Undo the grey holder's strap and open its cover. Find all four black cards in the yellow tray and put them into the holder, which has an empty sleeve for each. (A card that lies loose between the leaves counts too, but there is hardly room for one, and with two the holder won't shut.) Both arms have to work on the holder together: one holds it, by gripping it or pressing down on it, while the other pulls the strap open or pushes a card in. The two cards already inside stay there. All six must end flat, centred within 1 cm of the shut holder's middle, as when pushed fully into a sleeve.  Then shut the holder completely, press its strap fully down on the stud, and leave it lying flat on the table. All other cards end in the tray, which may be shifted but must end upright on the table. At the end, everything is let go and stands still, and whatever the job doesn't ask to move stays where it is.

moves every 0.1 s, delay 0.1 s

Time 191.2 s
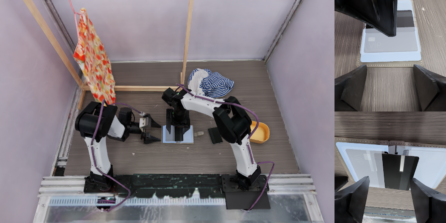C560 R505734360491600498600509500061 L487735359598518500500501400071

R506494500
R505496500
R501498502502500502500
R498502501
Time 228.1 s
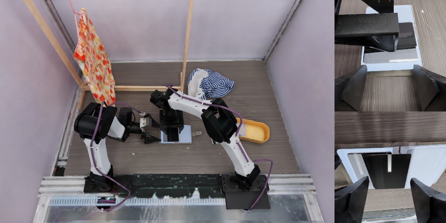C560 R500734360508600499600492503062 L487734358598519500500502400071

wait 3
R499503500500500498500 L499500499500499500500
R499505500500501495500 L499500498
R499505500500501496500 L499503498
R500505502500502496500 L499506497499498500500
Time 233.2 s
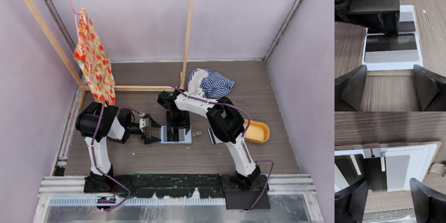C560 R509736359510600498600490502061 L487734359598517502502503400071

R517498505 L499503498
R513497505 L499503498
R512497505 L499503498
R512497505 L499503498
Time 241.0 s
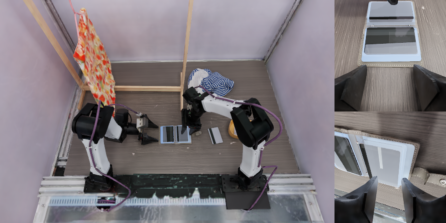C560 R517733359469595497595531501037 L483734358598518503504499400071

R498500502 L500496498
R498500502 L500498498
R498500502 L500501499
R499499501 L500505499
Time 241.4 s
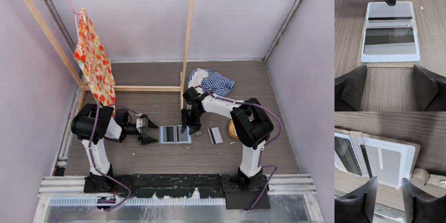C560 R516733359469595498595531502037 L483734358598518503503501400071

L500509499
L500509499
L500508499
L500505500
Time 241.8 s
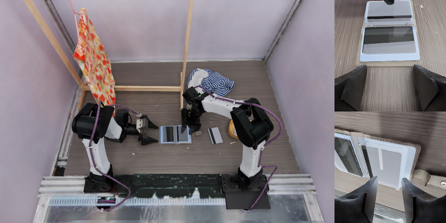C560 R516733360469595498595531502037 L483735358598518502502501400071

L500504500
L500504500
L500504500
L500504500
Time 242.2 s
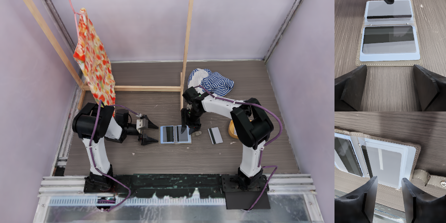C560 R516733360469595498595531502037 L483735358598518502502501400071

L500504500
L499504500
L499504501
L499504500499498502500
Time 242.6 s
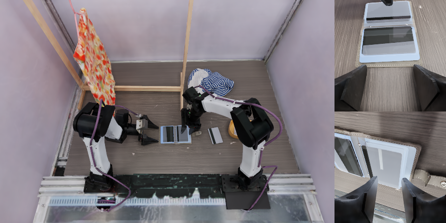C560 R516733360469595498595531502037 L484735357599517501501502400071

L499504501
L499504501
L499504501499498502500
R500502500 L499504501499498502500
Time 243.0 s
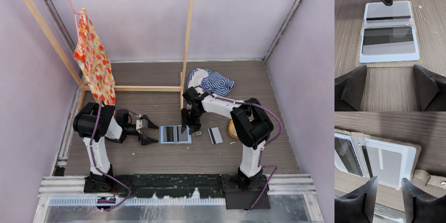C560 R516733360469595498595531502037 L484735357599517501501503400071

R500504500 L499504500
R499506500 L499503500
R499507501 L499503500
R498506502 L499503500
R499505502 L499503500
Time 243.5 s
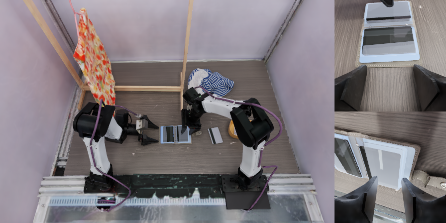C560 R516734359469595498595531502037 L483735357599517501501503400071

R499504502 L499503500
R499504501 L499503500
R499504501 L499503500
R499504501 L499503500
R500504501 L499503500
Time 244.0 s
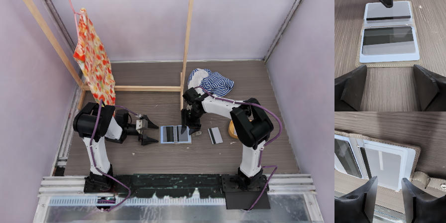C560 R516735360469595498595531502037 L483735357599517502501503400071

R499503501 L499503500
R499501501 L499503500
R499501501 L499503500
L499503500
L499503500
L499503500
R497500501 L499503500
R496498501 L499503500
R494495501 L499503500
R494492502 L499503500
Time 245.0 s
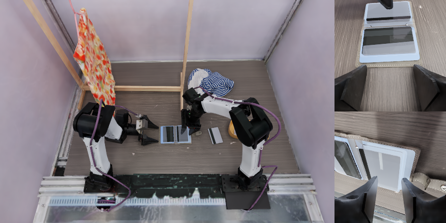C560 R516735360469595498595531501037 L483735357599517502501503400071

R492487502 L499503500
R491482502 L499503500
R489477501 L499503500
R488473500 L499503500
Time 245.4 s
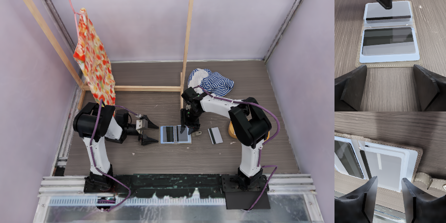C560 R515734360469595497595531500037 L483735357599517502501503400071

R487472499 L499503500
R483471499 L499503500
R479471499 L499503500
R476473499502499503500 L499503500
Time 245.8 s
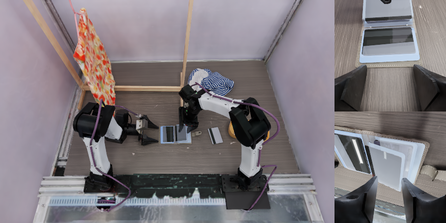C560 R513730360472596497596528501037 L483735357599517502501503400071

R472476499502499504500 L499503500
R470480499501500504500 L499503500
R468485499501500504500 L499503500
R466488499501500504500 L499503500
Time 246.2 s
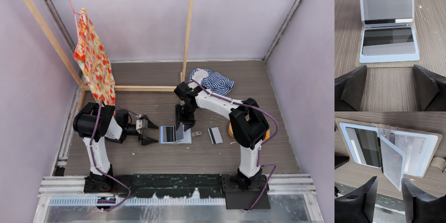C560 R509724360473596498596527501037 L483735357599517502501503400071

R465492499501500505500 L499503500
R464495499501500505500 L499503500
R467500499501500504500 L499503500
R472503499 L499503500
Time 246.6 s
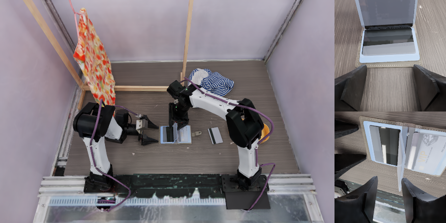C560 R500721360470595499595531501037 L483735357599517502501503400071

R477506498 L499503500
R477509498 L499503500
R485516498 L499503500
R491515500 L499503500
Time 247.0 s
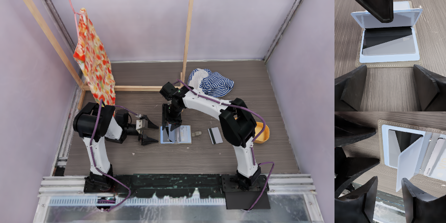C560 R493724359469595497595531501036 L483735357599517502501503400071

R498509505503500501500 L499503500
R504510506504500502500 L499503500
R508515503 L499503500
R509517500 L499503500
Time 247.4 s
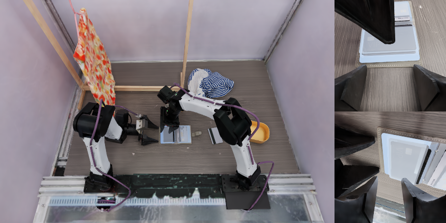C560 R491730359469595497595531501036 L483735357599517502501503400071

R506512503 L499503500
R504509505 L499503500
R503505505 L499503500
R504504504 L499503500
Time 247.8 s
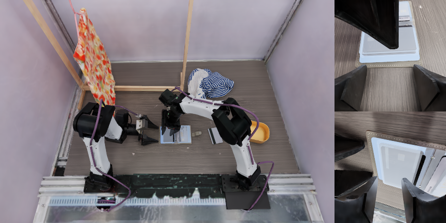C560 R492734358469595497595532501036 L483735357599517502501503400071

R504504504 L499503500
R504504504 L499503500
R504504504 L499503500
R504504504 L499503500
R504499504 L499503500
R504495504 L499503500
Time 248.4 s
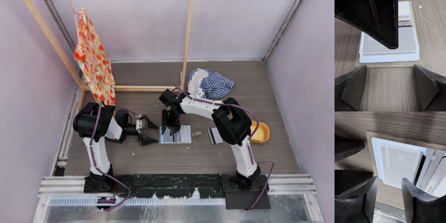C560 R492734358468595496595532500036 L483735357599517502501503400071

R505489504 L499503500
R505483504 L499503500
R505479504 L499503500
R505475504 L499503500
R519476503503498497524 L499503500
R531476502503497495524 L499503500
R544478501503495494519 L499503500
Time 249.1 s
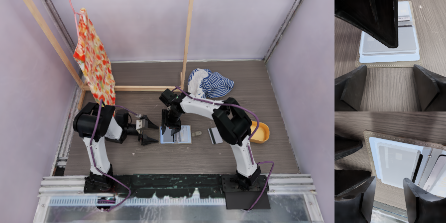C560 R493733358469595496595531501050 L483735357599517502501503400071

R555481498503495492500 L499503500
R555483494503494491500 L499503500
R554484493503493491500 L499503500
R553484493503492491500 L499503500
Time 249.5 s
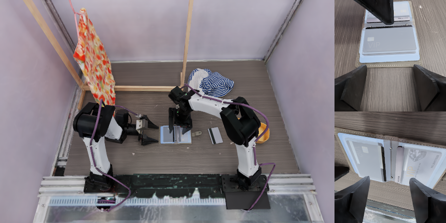C560 R506732359476597497597524502060 L483735357599517502501503400071

R555486493503491491500 L499503500
R543486494502493493500 L499503500
R543486494502493493500 L499503500
R545486493502492493500 L499503500
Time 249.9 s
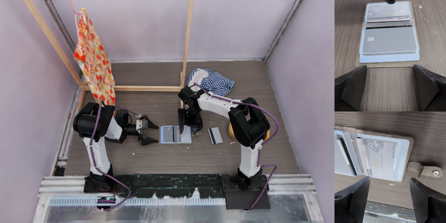C560 R518732359482598497598518506060 L483735357599517502501503400071

R553487491502492491500 L499503500
R543486493502493493500 L499503500
R543486494502493492500 L499503500
R544488493502492492500 L499503500
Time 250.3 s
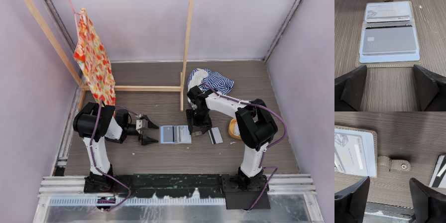C560 R529732359488599498599513509060 L483735357599517502501503400071

R548489491501493491500 L499503500
R542488493502494493500 L499503500
R536489494502494494500 L499503500
R530491493501493494500 L499503500
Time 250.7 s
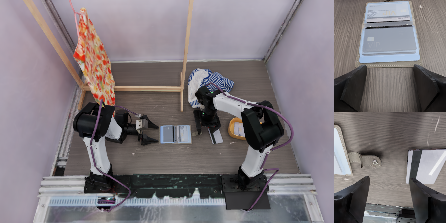C560 R541732358494600499599506513060 L483735357599517502501503400071

R529492493501494494500 L499503500
R526492494501495495500 L499503500
R523491494501495496500 L499503500
R518489495501496497500 L499503500
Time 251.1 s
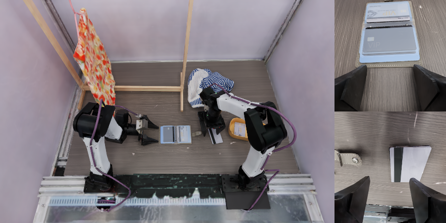C560 R547733358497600498599503516060 L483735357599517502501503400071

R515491496501496497500 L499503500
R513493496501497497500 L499503500
R514495495501497497500 L499503500
R514495496502497497500 L499503500
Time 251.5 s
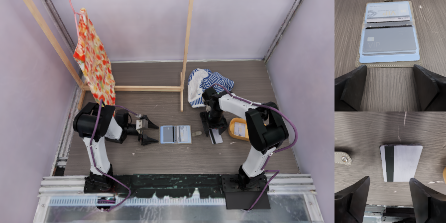C560 R550733357499600498598501518060 L483735357599517502501503400071

R512494497502497498500 L499503500
R509492499502497498500 L499503500
R506490500502498499500 L499503500
R506489499502498499500 L499503500
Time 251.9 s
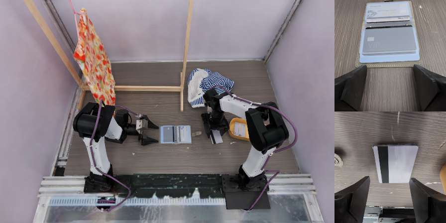C560 R552735356501600497598500519060 L483735357599517502501503400071

R505489499 L499503500
R505489499 L499503500
R505490498 L499503500
R504493498 L499503500
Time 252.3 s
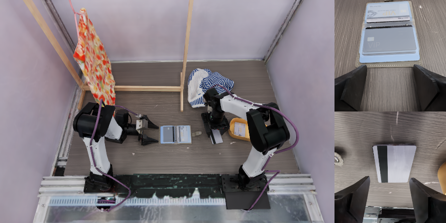C560 R552733357501600499598499520060 L483735357599517502501503400071

R503496497 L499503500
R503500496 L499503500
R501501497 L499503500
L499503500
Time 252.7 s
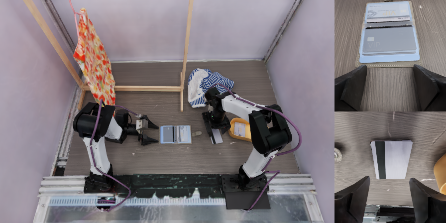C560 R553732357501600500598499520060 L483735357599517502501503400071

L499503500
L499503500
L499503500
R500505500500501500500 L499503500
R501509500500502500500 L499503500
R501513500 L499503500
R501515499 L499503500
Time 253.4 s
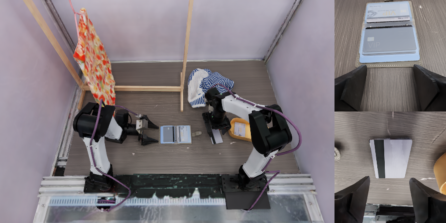C560 R553732356502600499598499520060 L483735357599517502501503400071

R499516501 L499503500
R498516503 L499503500
R498516503 L499503500
R498516503 L499503500
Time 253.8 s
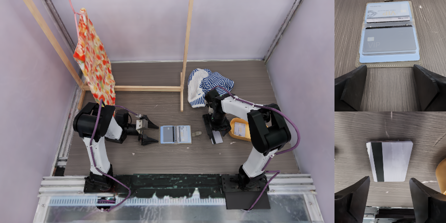C560 R554735355502600498598498520060 L483735357599517502501503400071

R499514503 L499503500
R499510503 L499503500
R498508503 L499503500
R499506502 L499503500
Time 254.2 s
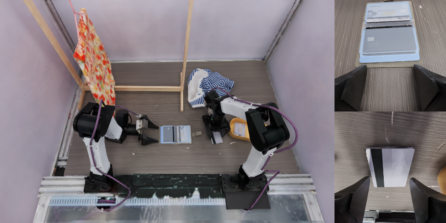C560 R554737356502600499598498520060 L483735357599517502501503400071

R499506502 L499503500
R499506501 L499503500
R499506501 L499503500
R500504500 L499503500
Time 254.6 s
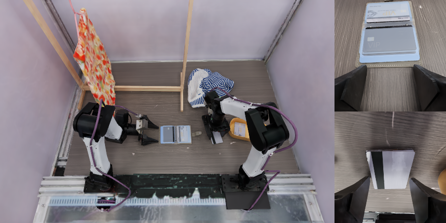C560 R554738356502600499598498520060 L483735357599517502501503400071

L499503500
L499503500
L499503500
L499503500
L499503500
L499503500
R499501501501502500484 L499503500
R499501501501502500484 L499503500
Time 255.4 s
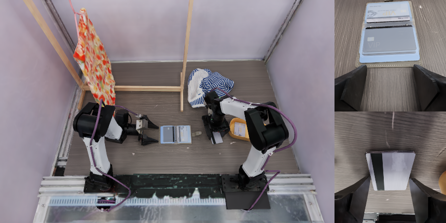C560 R554738356502600499598498520059 L483735357599517502501503400071

R500501501501501500488 L499503500
R500501500501501500492 L499503500
R500501501501501500492 L499503500
R500501501501501500492 L499503500
L499503500
